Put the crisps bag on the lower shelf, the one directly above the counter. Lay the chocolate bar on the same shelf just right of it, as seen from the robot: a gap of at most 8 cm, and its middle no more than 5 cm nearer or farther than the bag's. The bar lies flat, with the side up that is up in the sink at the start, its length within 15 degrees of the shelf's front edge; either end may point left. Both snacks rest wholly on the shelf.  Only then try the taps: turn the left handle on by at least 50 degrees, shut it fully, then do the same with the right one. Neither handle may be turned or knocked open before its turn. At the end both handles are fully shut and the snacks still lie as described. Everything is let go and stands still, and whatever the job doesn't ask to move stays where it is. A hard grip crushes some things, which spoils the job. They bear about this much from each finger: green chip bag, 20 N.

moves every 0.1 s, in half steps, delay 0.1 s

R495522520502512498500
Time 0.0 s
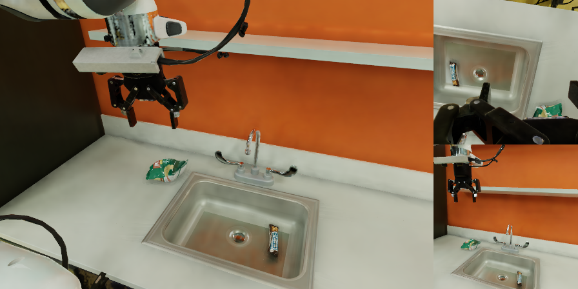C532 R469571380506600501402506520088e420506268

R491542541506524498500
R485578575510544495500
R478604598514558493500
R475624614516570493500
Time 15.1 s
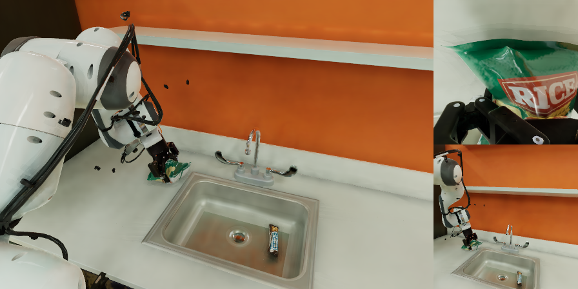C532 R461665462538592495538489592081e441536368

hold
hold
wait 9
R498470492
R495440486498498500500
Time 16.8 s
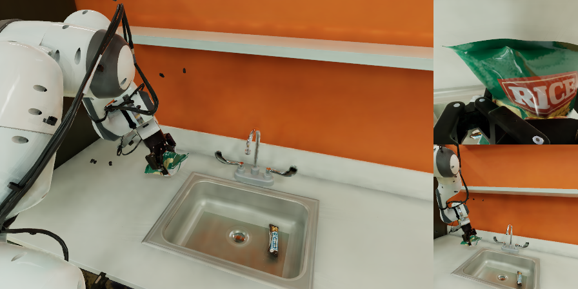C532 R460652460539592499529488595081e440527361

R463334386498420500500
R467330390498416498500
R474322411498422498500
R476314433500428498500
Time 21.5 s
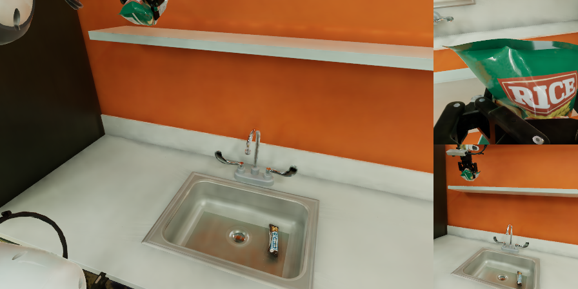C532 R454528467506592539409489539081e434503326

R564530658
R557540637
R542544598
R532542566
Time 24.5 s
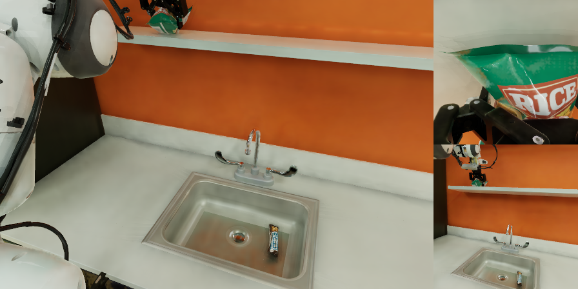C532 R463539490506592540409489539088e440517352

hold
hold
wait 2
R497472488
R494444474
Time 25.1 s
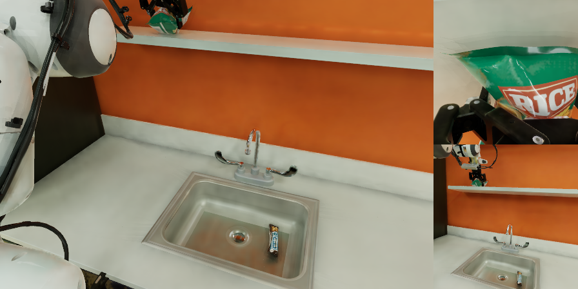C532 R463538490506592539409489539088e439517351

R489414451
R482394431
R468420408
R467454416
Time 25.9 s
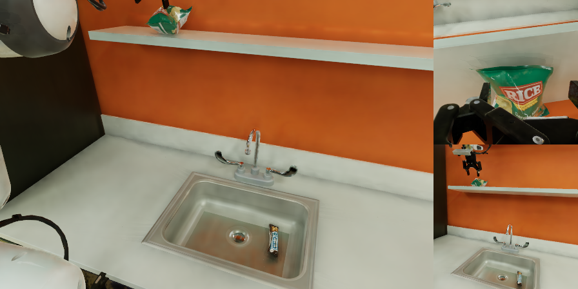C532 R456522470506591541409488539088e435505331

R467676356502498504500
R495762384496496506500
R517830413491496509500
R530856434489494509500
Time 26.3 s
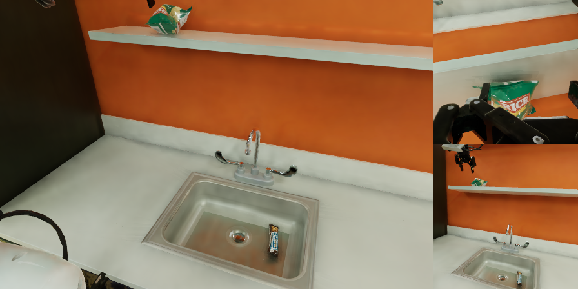C532 R451529455504585553409482536088e430499306

R535830446495494508500
R532760460508492505500
R528694472516492505500
R525654484520492503500
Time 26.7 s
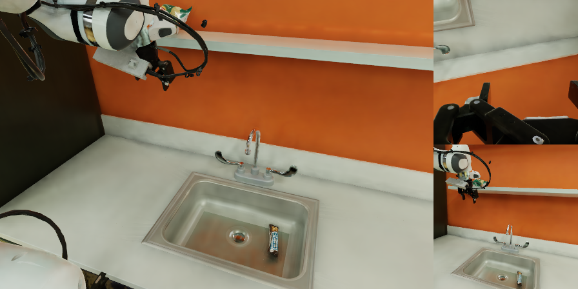C532 R456579447499587550409478536088e430498302

R524640495518492501500
R520612507516492499500
R517588515512492497500
R511546523510494495500
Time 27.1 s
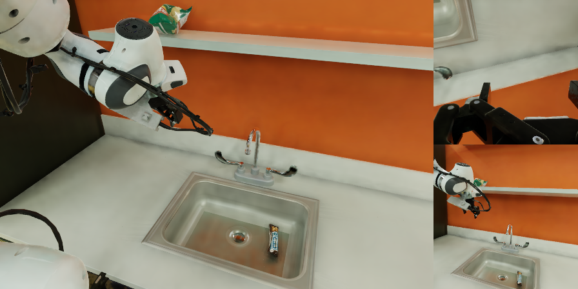C532 R459598442495583555410473533088e432499305

R508514530508494496500
R506492532506494494500
R504484532506494494500
R504482532506496494500
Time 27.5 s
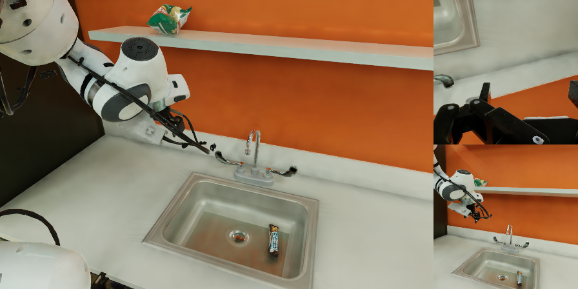C532 R460604442495583556410472533088e433499309

R504482532506496494500
R504484528504496496500
R505490524
R505498516
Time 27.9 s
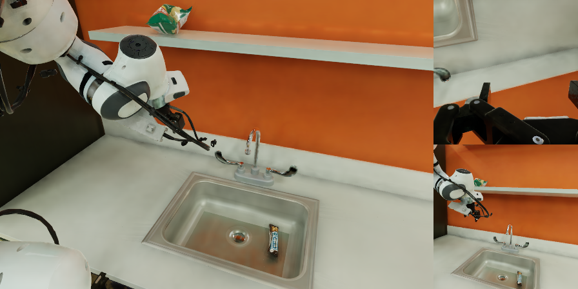C532 R460601444495581558409473531088e433499309

R505504510
R500504504
hold
hold
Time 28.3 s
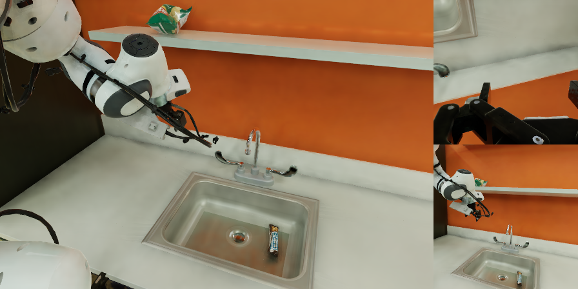C532 R460602446496581558408474530088e433499311

R498498496
R498498496
R498498494
R498498496
R498498494
R498498494
R498498494
R504508494e502500500
R517534489492500504500e505502518
R541576481484502507500e509508546
R568624472475502510500e513518581
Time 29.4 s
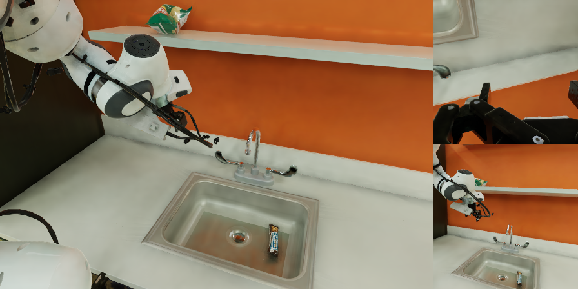C532 R461603445495582557409473531088e434499313

R596668464469504512500e516530619
R621698456465504512500e518546653
R643716447463504512500e519564677
R656718438464504508500e514586691
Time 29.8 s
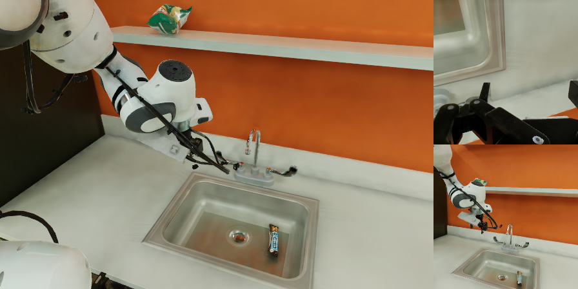C532 R477629434489590541412472538088e437504327

R668712431468502504500e510606696
R680696425474500498500e504626694
R690672424479494489500e500644684
R696642428485490483500e495656669
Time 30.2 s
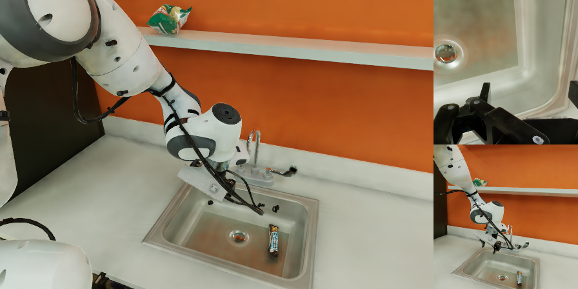C532 R501657419486595528413474543088e439516349

R694612438489484477500e489664651
R687584450492478470500e486666631
R674558465494472468500e485662611
R653540480494470466500e484654591
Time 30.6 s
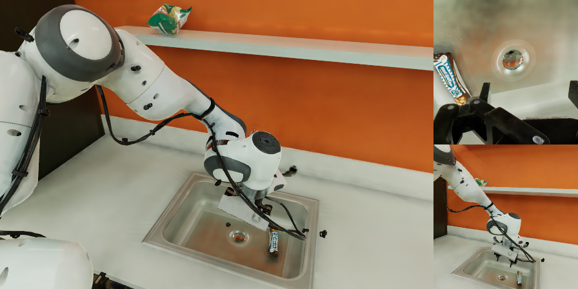C532 R524667409492597524409483538088e439532366

R630526492494470468500e485638573
R600520500494472474500e485616555
R570518504495480480500e490590539
R544518503497488488500e494562524
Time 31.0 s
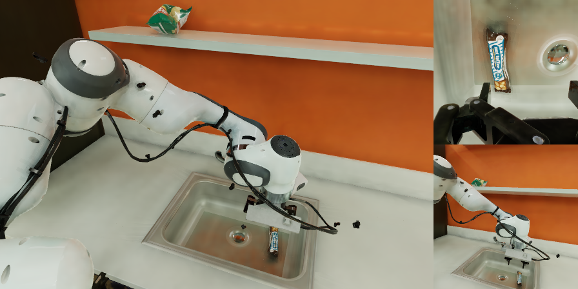C532 R542669407502597522403496524088e437548375

R526516500498494492500
R518514499
R514510499
R512510499
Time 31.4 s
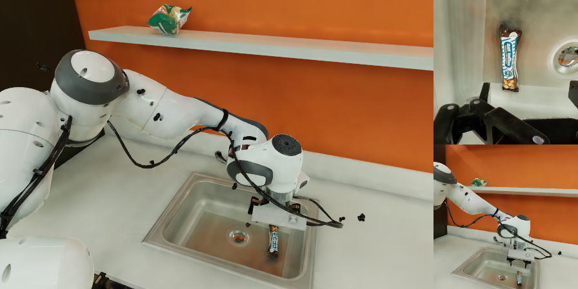C532 R544670407503598521402499521088e436553377

R512510499
R510510497
R508508498
R506506498
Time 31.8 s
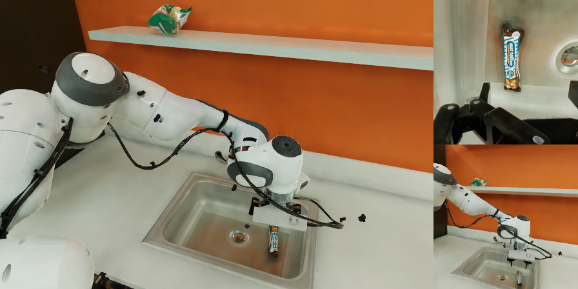C532 R545671407505598521402500521088e436554378

R504502500
hold
hold
hold
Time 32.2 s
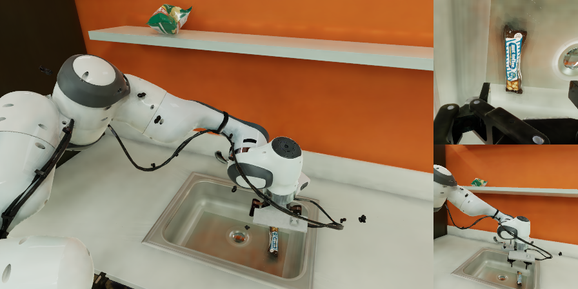C532 R546671407505598521402500521088e436555378

hold
hold
hold
hold
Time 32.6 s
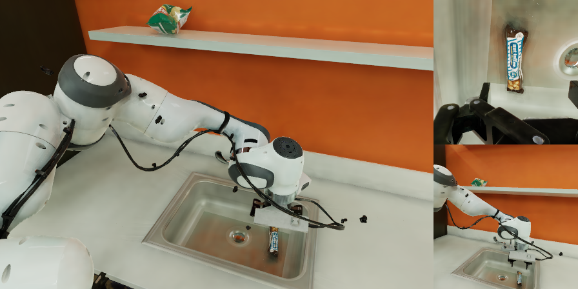C532 R546671406505598521402500521088e436555378

R496498502
R502524506502500500462
R507550512502500500462
R515578515500500500465
R527598512498500498474
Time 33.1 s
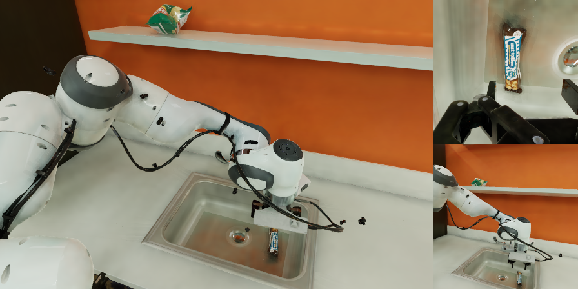C532 R545675408503597523402498521067e438558378

R533604510496500496484
R535602510496500494493
R531588510496500492500
R525574510496500492500
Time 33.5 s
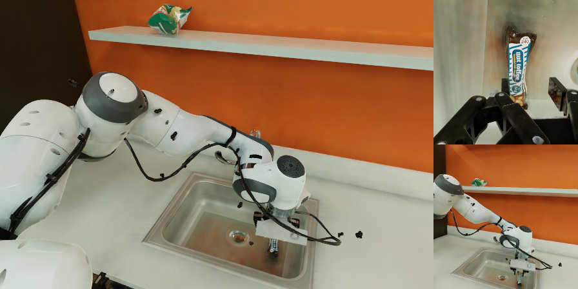C532 R547688410501597523402496521050e443565380

R520550507496500492500
R516532505498502492500
R516518501498502494500
R514512499498504494500
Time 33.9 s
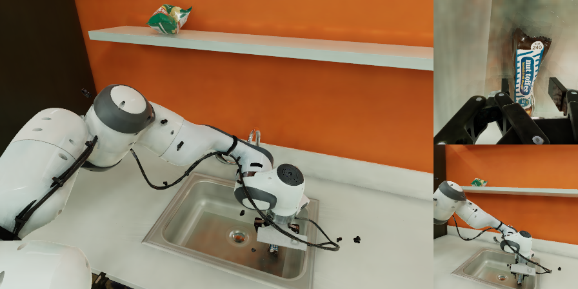C532 R548693411502597523402497520050e445570380

R512510497498504494500
R512510495498504494500
R508510496498504496500
R504508498
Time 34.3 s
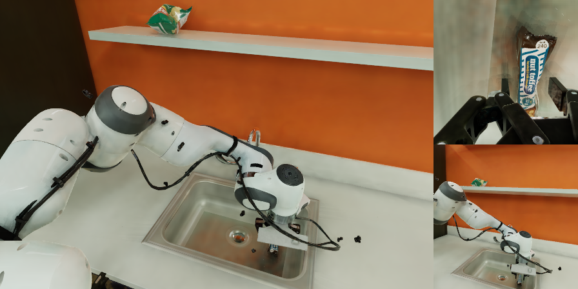C532 R550694411503597522402499520050e446571380

R502506498
hold
hold
hold
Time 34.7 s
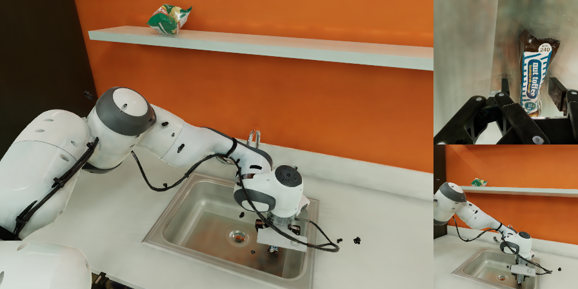C532 R550695411504598521402500521050e446571380

hold
hold
R500498500500500500460
R500498500500500500460
R500498500500500500460
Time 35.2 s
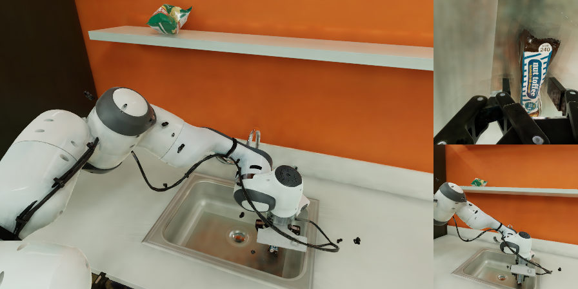C532 R550695411504598522402500521038e446571380

R500498500500500500462
R500498500500500500471
R500498500500500500477
R500498500500500500478
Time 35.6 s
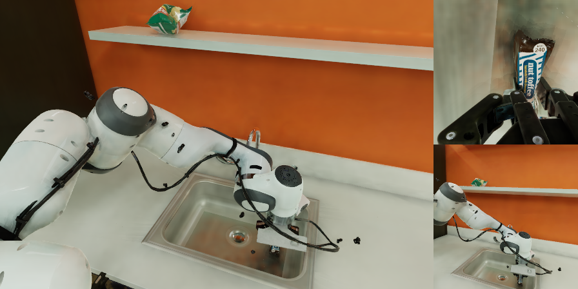C532 R550694411504598522402500522023e445571380

R500498500500500500478
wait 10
R494472500
R490446499
R468418502
R440398504500498504490
R400396506501498510490
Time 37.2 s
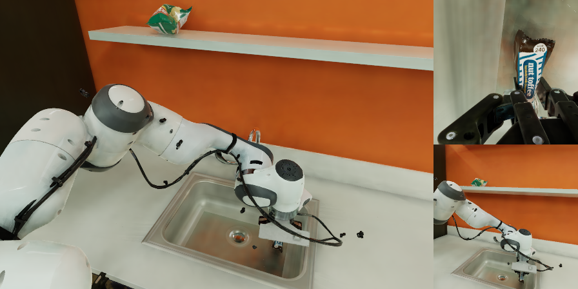C532 R552687412508597522402503522023e442567380

R372400506501498514490
R374420502499498514490
R383436495499498514490
R415460485499498512490
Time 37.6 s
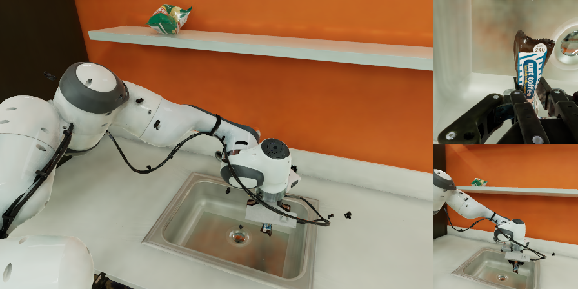C532 R541675416506597523402501522023e433559379

R443478480499498510490
R464488476499500510490
R477492477497498508490
R479492481497498508490
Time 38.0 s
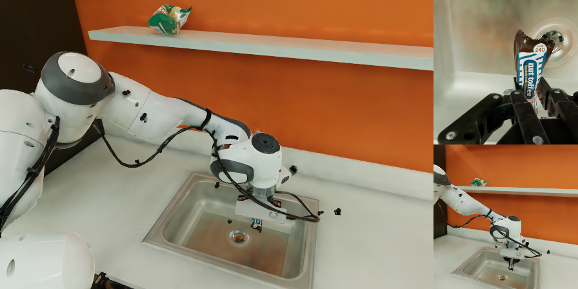C532 R535672416505597524403499522023e428554378

R477492487499498508490
R479490491498498506490
R486492495
R490494499
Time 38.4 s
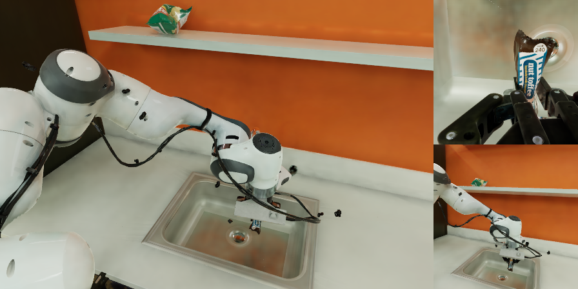C532 R533672414502597523402497521023e428552377

R494498500
hold
hold
hold
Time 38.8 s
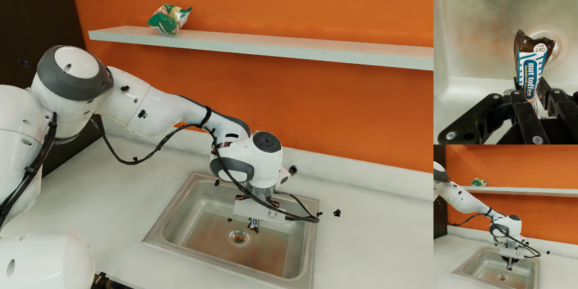C532 R532671414501597523402496521023e428551377

R504502498
R506502498
R506502498
R506502500
R504502500
R504504500
R500504500500500500490e502502500
R484508499500498504490e508490496
R460514499499494512490e515472489
R428516503499488520490e527448476
R395508513504482528490e538418462
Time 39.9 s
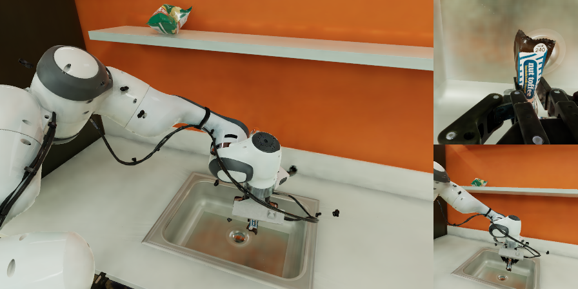C532 R529672413499598521402495519023e428550376

R368488528510476533490e551390443
R346458544516468537490e561364420
R333422559522458537490e566346398
R324382571530448532490e566336374
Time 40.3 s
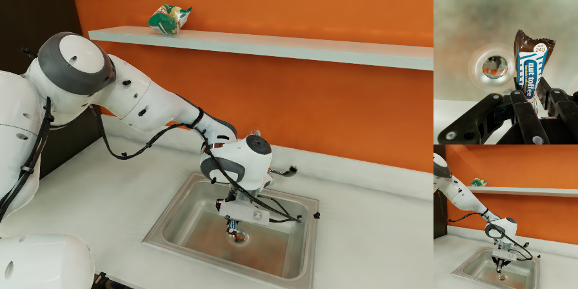C532 R507675416478596516403477504023e433538370

R325342579536440524490e559332350
R329306579543432515490e549336329
R381342554537450508490e533378362
R388324543538446500490e523388348
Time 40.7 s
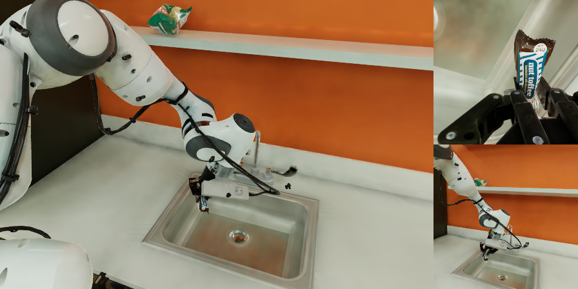C532 R482655429462590520409468472023e439520354

R396310531539438488490e510398335
R389282525545428475490e496402314
R393256519550424465490e477410295
R426314503540448471490e476436339
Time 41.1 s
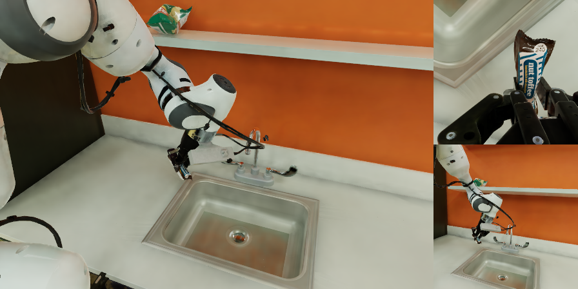C532 R469631435462590522421480443023e440508336

R439318486538450464490e464450336
R450328473537448454490e454466339
R450320469538444441490e439476333
R448314465538444435490e429488330
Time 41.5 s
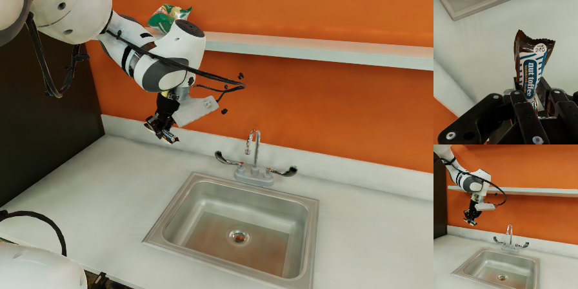C532 R459602437472591529439507421023e435500313

R455326457536450434490e422500337
R467352452532460436490e423510355
R477386455525468444490e428516380
R488420463519476455490e440518412
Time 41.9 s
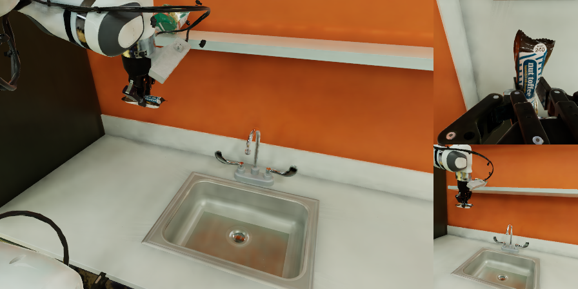C532 R450572432495591542470538413023e425499291

R496452474512484467490e456514443
R505480486509490479490e474510470
R510496495505494488490
R512504501504496494490
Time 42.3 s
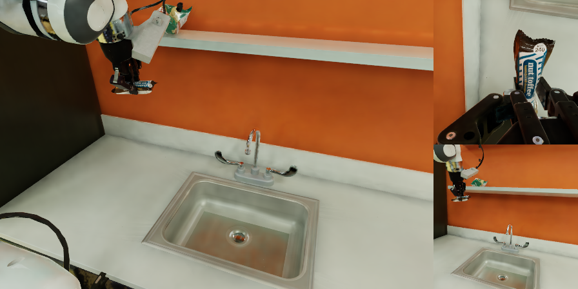C532 R448566429504589546481545413023e420501282

R510504503
R508500505
R506498506
R504498504
